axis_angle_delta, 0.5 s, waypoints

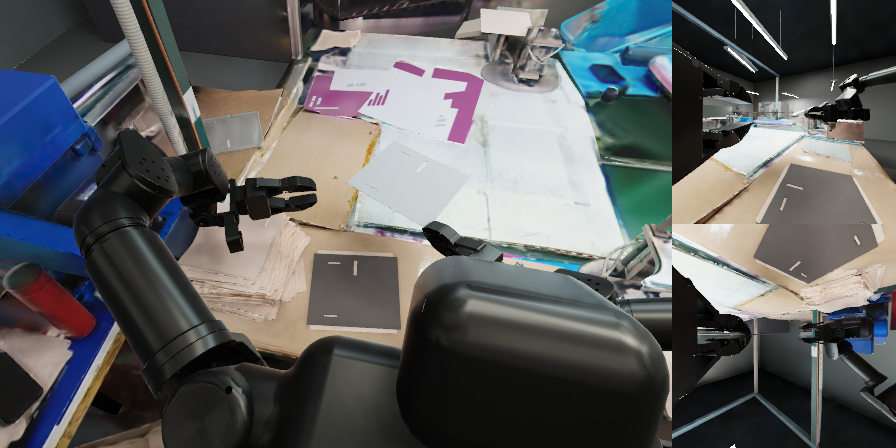R 438 11 189, 60 80 0, 0 0 100, 2. L 488 276 187, 36 -93 1, 1 -1 -100, 34. Camera -64 100 802, 61 13 -78, 21 -98 0

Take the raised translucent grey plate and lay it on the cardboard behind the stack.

right position: -0.8 1.4 -0.4; rotation: -0.02 0.04 1.00 1.9; gripper: 0.0
left position: 0.0 0.1 -0.1; rotation: 0.79 0.04 0.61 0.3; gripper: 3.5
